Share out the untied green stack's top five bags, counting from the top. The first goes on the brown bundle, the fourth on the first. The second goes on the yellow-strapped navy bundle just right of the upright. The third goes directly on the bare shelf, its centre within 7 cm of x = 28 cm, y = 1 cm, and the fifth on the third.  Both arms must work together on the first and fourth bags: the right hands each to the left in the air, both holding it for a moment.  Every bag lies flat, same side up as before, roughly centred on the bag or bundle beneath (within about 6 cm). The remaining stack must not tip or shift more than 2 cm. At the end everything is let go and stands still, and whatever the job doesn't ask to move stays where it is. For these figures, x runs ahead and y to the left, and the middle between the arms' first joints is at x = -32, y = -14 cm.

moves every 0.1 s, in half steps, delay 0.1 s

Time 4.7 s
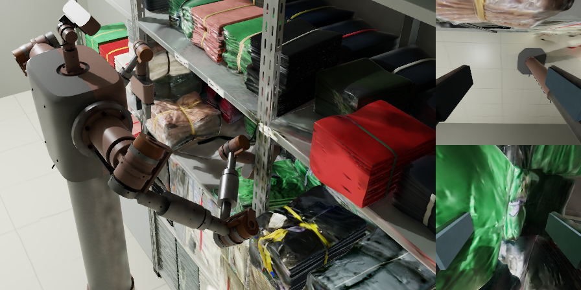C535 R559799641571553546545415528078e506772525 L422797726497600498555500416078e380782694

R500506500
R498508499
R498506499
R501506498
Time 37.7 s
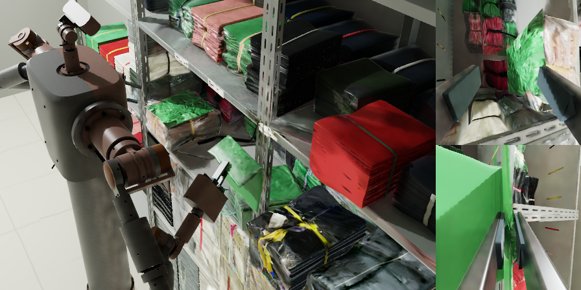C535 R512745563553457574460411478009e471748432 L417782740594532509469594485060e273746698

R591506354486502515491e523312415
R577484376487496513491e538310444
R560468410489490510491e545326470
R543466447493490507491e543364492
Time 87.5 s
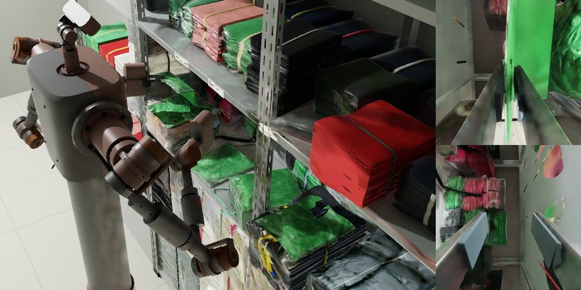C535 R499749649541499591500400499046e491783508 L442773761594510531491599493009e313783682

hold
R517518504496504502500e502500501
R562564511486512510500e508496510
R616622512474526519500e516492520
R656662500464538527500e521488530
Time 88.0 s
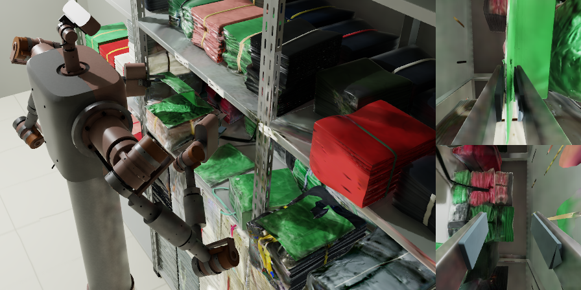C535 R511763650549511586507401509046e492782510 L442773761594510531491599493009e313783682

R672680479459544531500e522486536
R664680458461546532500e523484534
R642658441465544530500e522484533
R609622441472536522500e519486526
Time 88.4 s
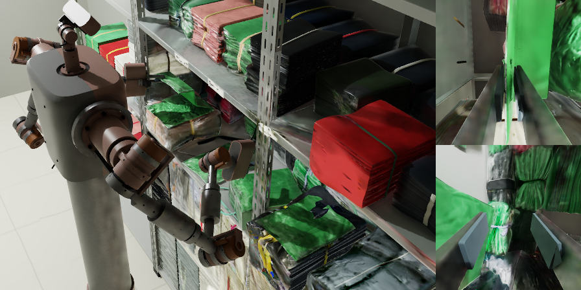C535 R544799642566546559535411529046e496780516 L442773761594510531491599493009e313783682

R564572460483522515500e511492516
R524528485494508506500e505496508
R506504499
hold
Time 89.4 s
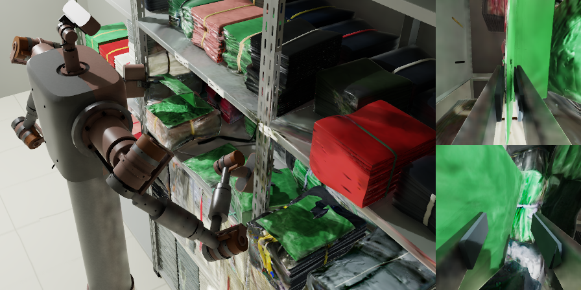C535 R553811638569553550543415531045e498779518 L440776759594513531489599492009e311783681

R496518500 L486522489497500505492
R493510496 L486522489497500505492
R483506494 L485522490497500505492
R472506492 L487522491497500505492
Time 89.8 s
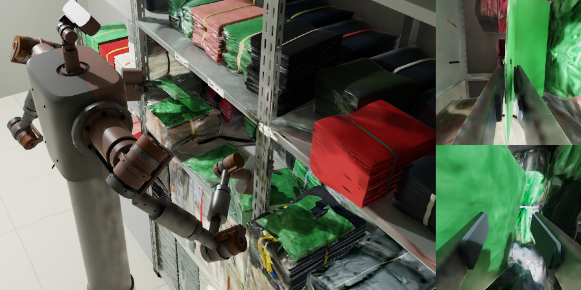C535 R552811638569552550542415530045e497779518 L437780757594516531486599490009e308782679

R478508493 L493514493
R478508493 L493514493498500503492
R472508492 L489518491497500505492
R478508493 L492514495
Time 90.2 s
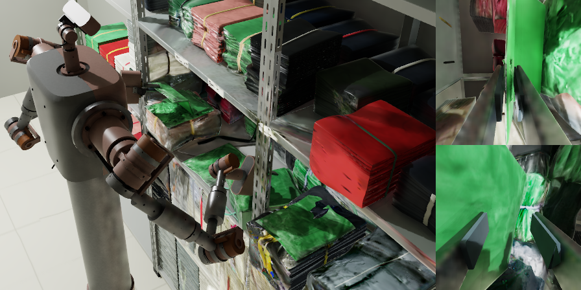C535 R548811636570552550542414530045e495780517 L435783756593519531484598488009e306781677

R477508495 L493516496498500503492
R471508493 L491522492497500505492
R477508495 L493518493
R484508495 L492518495498500503492e500502488
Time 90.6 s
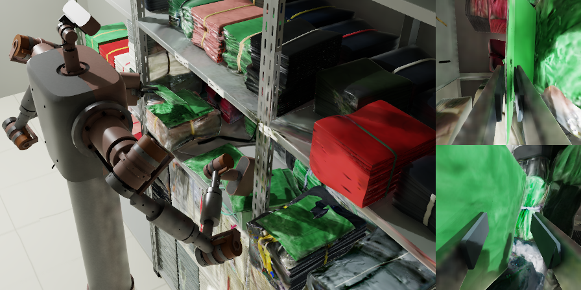C535 R544811636569552550542415530045e493781516 L434786755593522531482597486009e305781676

R487508494 L492522495497500505492e501502487
R486496496 L490526494495500504492
R488484497 L490526494497500505492
R484482495 L492528495497500505492
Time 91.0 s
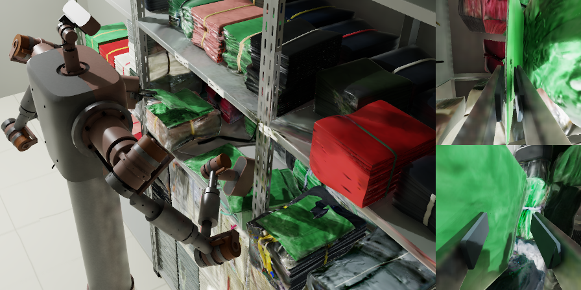C535 R542811635569553549544415531045e492782516 L432790753592525530479596484009e305780674

R483482494 L494528494497500505492
R479486492501500498500 L493528493494500506492
R477490492502498497500 L492526495497500505492
R475494491 L493528496497500505492
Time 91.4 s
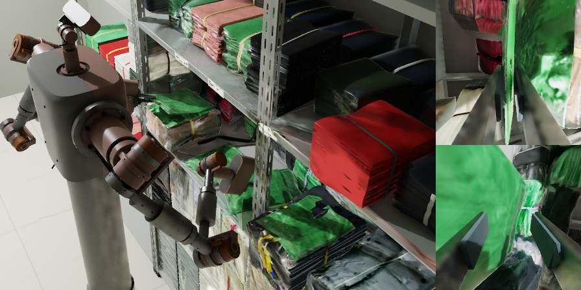C535 R537807634569552550543415530045e491783515 L430796753591529529475595481009e304780674

R473494490502498497500 L494528494497500505492
R473492490 L496516495498500503518
R473494490502498497500 L498506499499500502518
R473494490502498497500 L500502500500500500507
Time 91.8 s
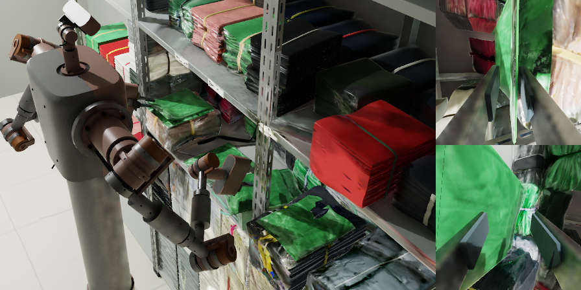C535 R532806632569550552540413530045e489784512 L429799752590532529473594480027e303780673

R474494488502498497500
R473492490504498498500 L492496495
R473494490502498497500 L483488489
R473494490502498497500 L480486487
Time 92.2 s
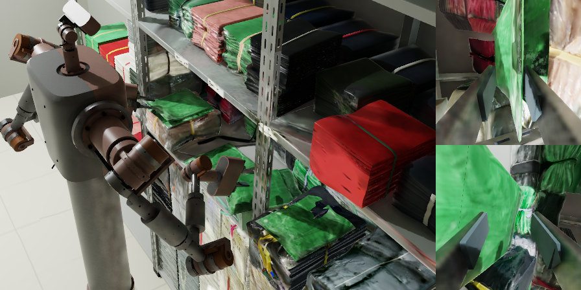C535 R527804630570547554538412528045e486785510 L428798751590532529473594480027e302779672

R475494491 L479486489
R475492491502498497500 L479486489500502500500
R473492490e470510483 L479486489500504500500
R473494490502498497500e469512482 L480486487500506500506
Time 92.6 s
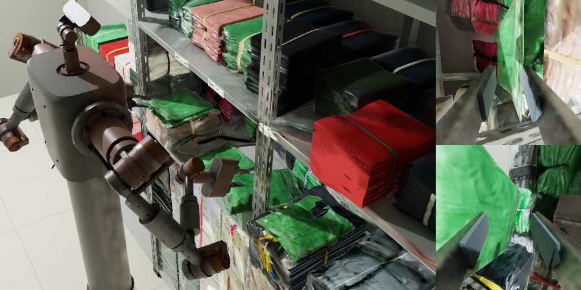C535 R522803628570545555536411528045e483786507 L424795748591532528473594480027e298777670

R474494488 L480486487500506500506
R473492490502498497500 L479486489499504502505e487492491
R475490491 L480484490499504502500e489492491
R475488491502498497500 L482482491500506500505
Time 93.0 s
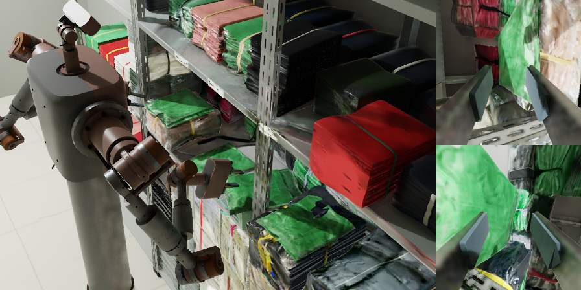C535 R517801626571543556533410527045e478788505 L420792746592532524472594481035e294774669

R478488490e474508486 L483482489500508500500
R485494493e474506488 L489490495
R487492494503498499500 L489488495500504500505
R482486495 L487484491500506500505
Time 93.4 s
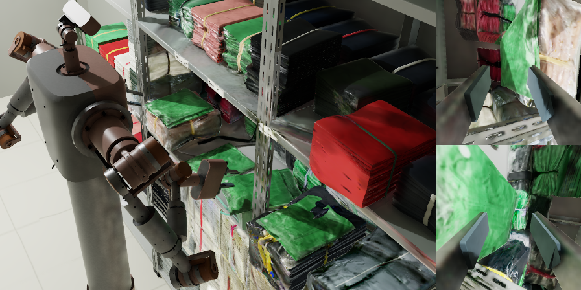C535 R513799624571541558532409525045e475789503 L417789744592532520471594481043e292773670

R478484493502498497500 L487478491500508500507
R478482490 L487476494500508500505
R478482490501498498500e471506489 L489476495502508501507
R479482492502498497500e469506490 L492476495502510501506
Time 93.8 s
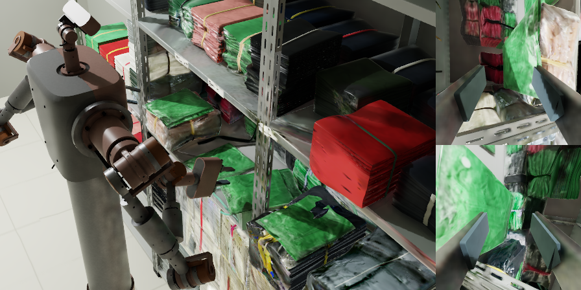C535 R509795622571539559530408525045e472789501 L415784742594532514470594483054e289770673

R479484492 L492474495500510500507
R478484493501498498500 L490474496500508500506e497496512
R488490497 L494486498e502500504
R497498498 L499494502
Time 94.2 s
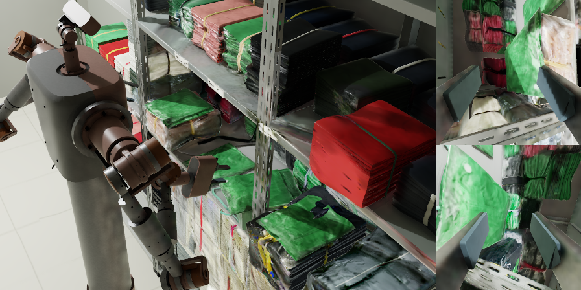C535 R506792622571537560528407524045e469790500 L413780742594533510469594485060e287769675

hold
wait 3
R496510500506498499500
R492520497510496499500
R492528495508494498500
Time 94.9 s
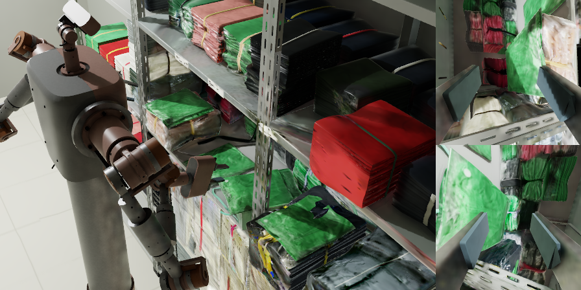C535 R505793622570534563528406520045e468790497 L413780742594533510469594485060e287769675

R492528495508494498500e478498460
R492528495508494498500e473498461
R492530495508494498500
R493528496508494498500
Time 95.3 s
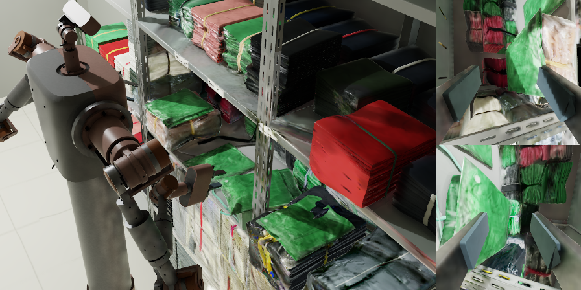C535 R503798621567529568526405515045e465789490 L413780742594533510469594485060e287769675

R492530495508494498500
R492528495508494498500e473498471
R492528495508494498500e468498472
R494530494508496498500
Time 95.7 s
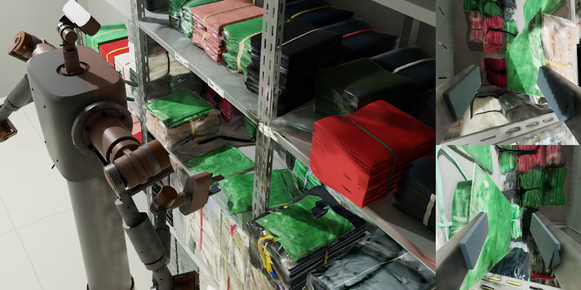C535 R501804621564522573524403508045e462789484 L413780742594533510469594485060e287769675

R496530495507496497500
R497528498
R498528499501496498500
R498528499e477500495
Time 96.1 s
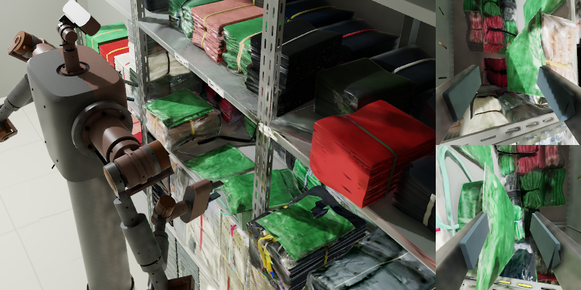C535 R500810620562519576523403506045e459788482 L413780742594533510469594485060e287769675

R501530498501498498500e471502498
R503530499
R502528501
R508524503
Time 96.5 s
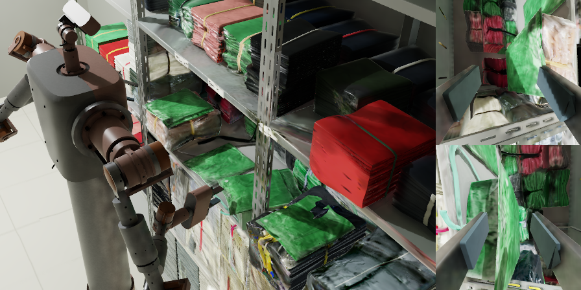C535 R501816620562519576523403506045e457788481 L413780742594533510469594485060e287769675

R514522504
R521512504
R526504507
R528500508e504502509
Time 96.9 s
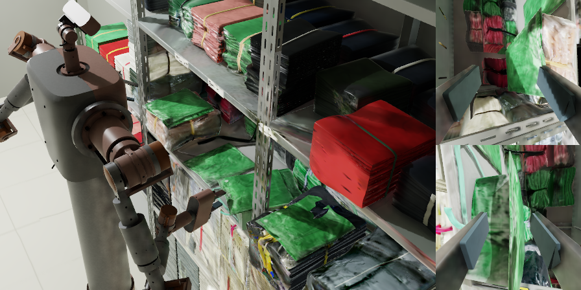C535 R504818621562519576523403506045e458789482 L413780742594533510469594485060e287769675

R529500507e505502508
R526488504
R518478505
R517472506
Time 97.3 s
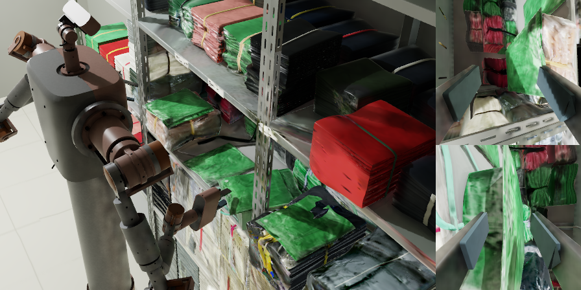C535 R508816622562519576523403506045e460789484 L413780742594533510469594485060e287769675

R518472505
R512482503502500501460
R504492500502500501460
R500498500500500500475
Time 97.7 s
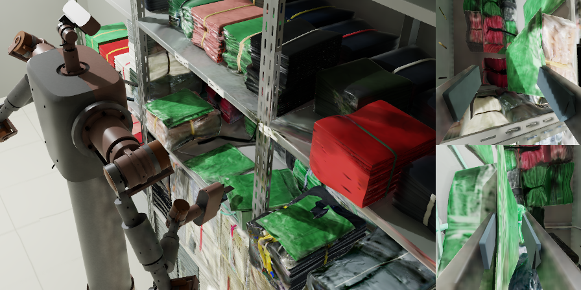C535 R511813623562519576524403505010e462788484 L413780742594533510469594485060e287769675

R500500500500500500491
R500500500500500500491
R502498501500500500491
R493456507504498490491
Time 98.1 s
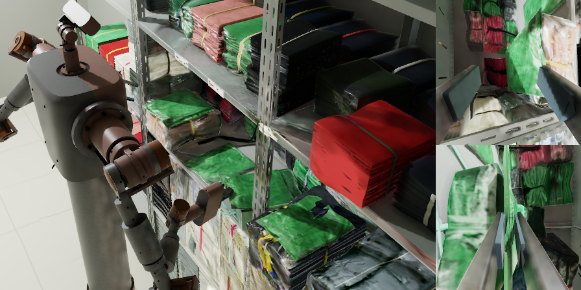C535 R510811623562518576523403505010e463788484 L413780742594533510469594485060e287769675

R485412516505494482491
R482396531505490482491
R483398541507490485491
R486410560506490490491
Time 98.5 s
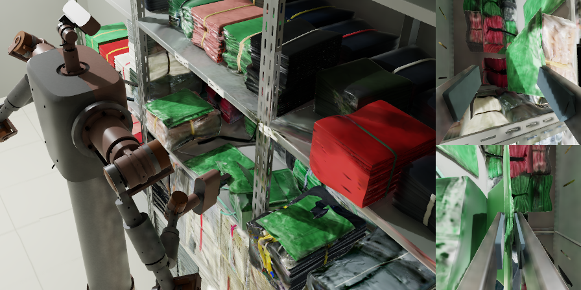C535 R508792629559509580510401503010e467788489 L413780742594533510469594485060e287769675

R488422575504490493491
R490428586504490498491
R491434592503490499491
R492434594502488501491
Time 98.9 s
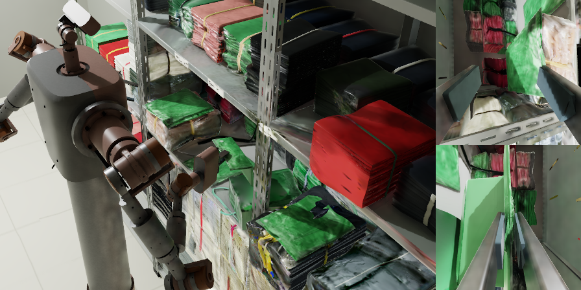C535 R506780644554506584508400502010e475788500 L413780742594533510469594485060e287769675

R492434594500488500491
R493434593500490500491
R492436594503490499491
R493436593503490499491e529474592
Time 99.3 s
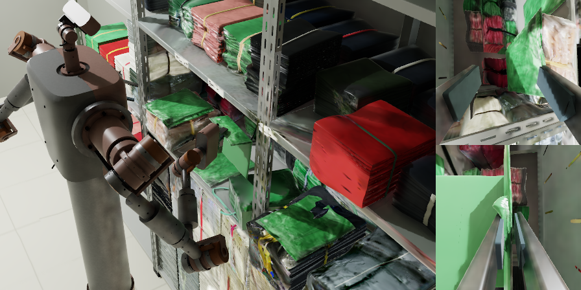C535 R505768663548507588508400503010e485785518 L413780742594533510469594485060e287769675

R491436592500488500491
R495458556502494501491
R498482518
hold
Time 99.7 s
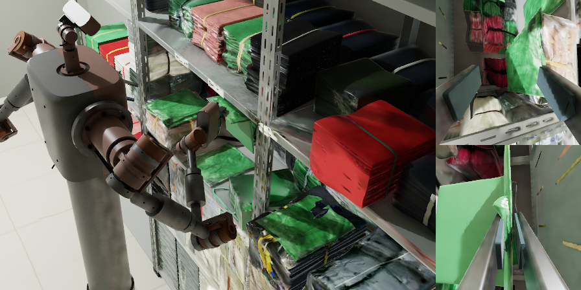C535 R503759675543506590508400503010e489781531 L413780742594533510469594485060e287769675

hold
hold
hold
hold
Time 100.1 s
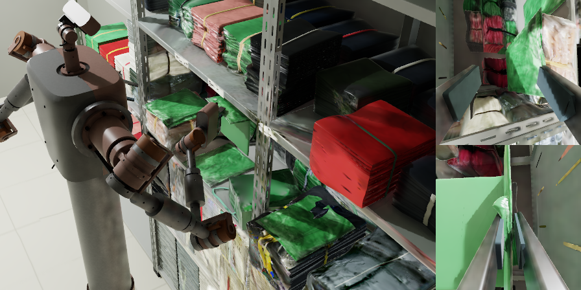C535 R503759675543506590508400503010e489781531 L413780742594533510469594485060e287769675

hold
hold
R502504508500498500491e504496505
R504516527496496502491e508492517
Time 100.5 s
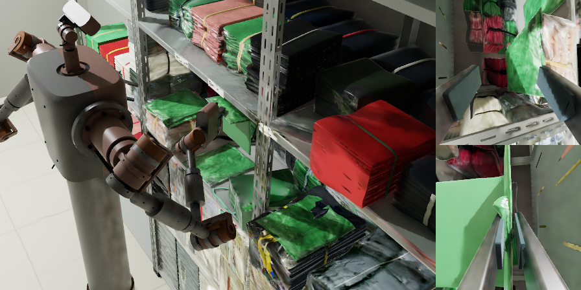C535 R504761676543507590508400504010e489780533 L413780742594533510469594485060e287769675

R509534549495496504491e508486531
R511544569496494507491e509480546
R515554581493492507491e510474556
R519558586493492507491e510468563
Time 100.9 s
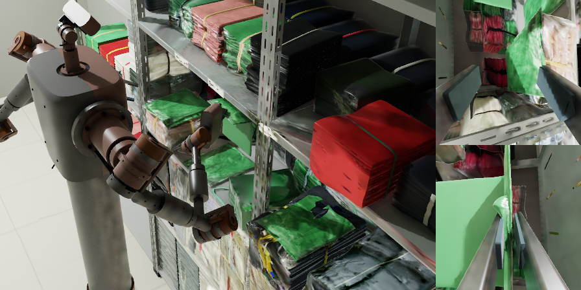C535 R506771690538513592513401508010e491776541 L413780742594533510469594485060e287769675

R523558586495494508491e510464566
R528556582494494510491e508460566
R530548571493496507491e505460563
R532540558496498507491e505462555
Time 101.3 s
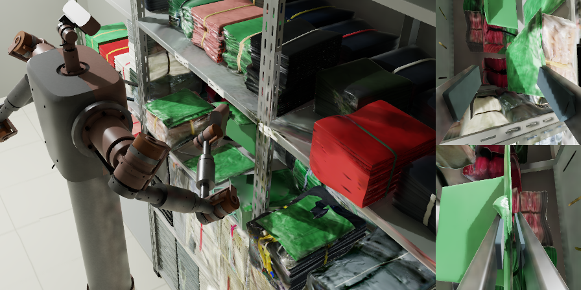C535 R513783705534519592519403513010e492769553 L413780742594533510469594485060e287769675

R529532547497498505491e502466546
R523520534498500503491e501474536
R515510521e499484523
R504502509e499494509
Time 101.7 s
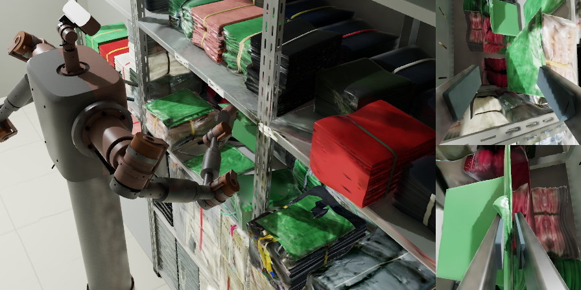C535 R517787711533521592522403514010e493765559 L413780742594533510469594485060e287769675

R501500503
hold
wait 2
R482512491e492512490
R444546469499498502491e467544467
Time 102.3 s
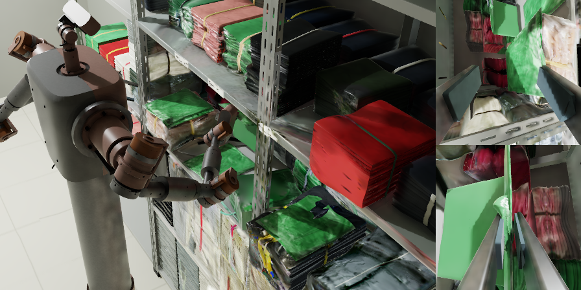C535 R516786711533520592521403514010e490767557 L413780742594533510469594485060e287769675

R403574443e433574441
R386580425e411586424
R401562425e411574424
R436538445e437548446
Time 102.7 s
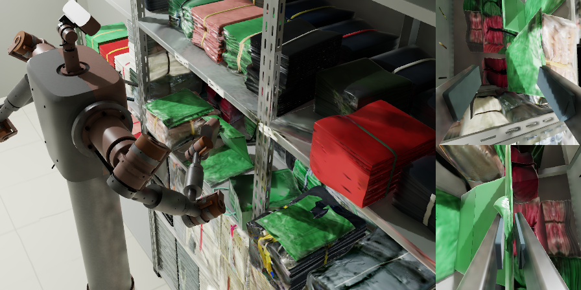C535 R493801697532521592522403515010e478778548 L413780742594533510469594485060e287769675

R474518474e471520475
R494504494
hold
hold
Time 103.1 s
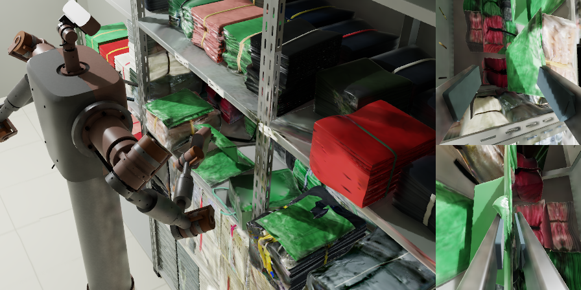C535 R491802695532521592522404515010e473782543 L413780742594533510469594485060e287769675

hold
R496510495
R489518491499502502491
R486524489498502503491
R483526489497500505491
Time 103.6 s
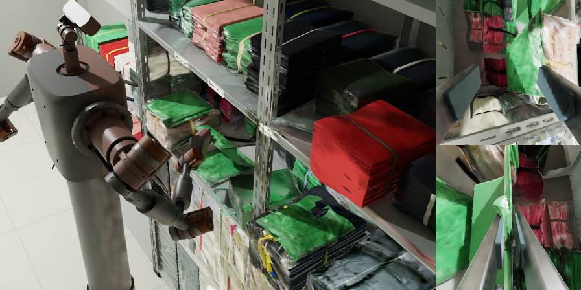C535 R491805693533522592522404516010e471783542 L413780742594533510469594485060e287769675

R485524490
R485524490498500503491
R485524490497500505491
R485524490
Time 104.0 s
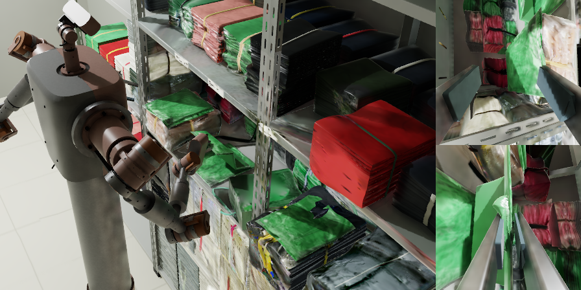C535 R488810691532525591525405517010e468784540 L413780742594533510469594485060e287769675

R486524489498500503491
R486526489497502505491
R487526491
R488526492498500503491
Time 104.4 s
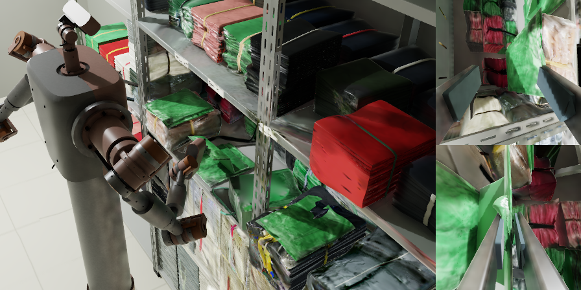C535 R485814690532527591527405518010e466785539 L413780742594533510469594485060e287769675

R488528492497500505491
R489530491497500505491
R491532492497500505491
R493530493
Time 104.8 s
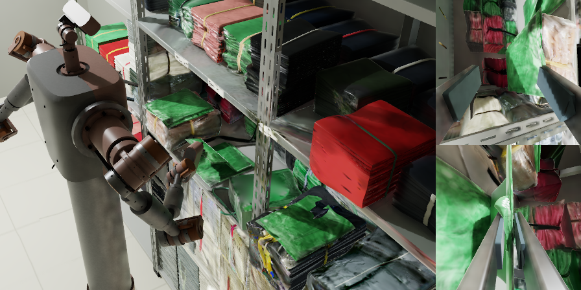C535 R483819689531529591529407520010e464786539 L413780742594533510469594485060e287769675

R492528495497500505491
R492530495497500505491
R494528494
R493528496498500503491
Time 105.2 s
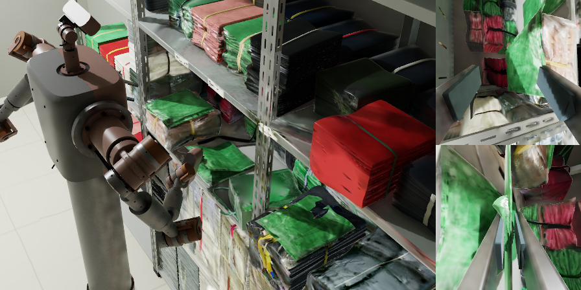C535 R481825687530531590531408521010e462786539 L413780742594533510469594485060e287769675

R492530495
R492528495498500503491
R495518497498500503517
R498506499499500502517
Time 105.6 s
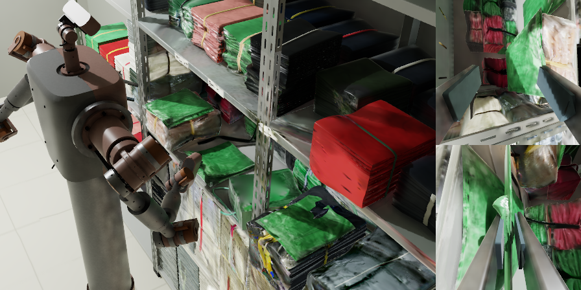C535 R480831686529533590534409523018e460786539 L413780742594533510469594485060e287769675

R500502500500500500508
hold
hold
hold
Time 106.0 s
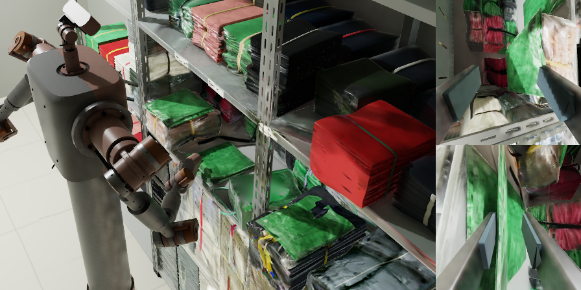C535 R480831686529533590534409523026e460787538 L413780742594533510469594485060e287769675

R489490488
R478478474
R462466459500500500508
R455460448500500500508
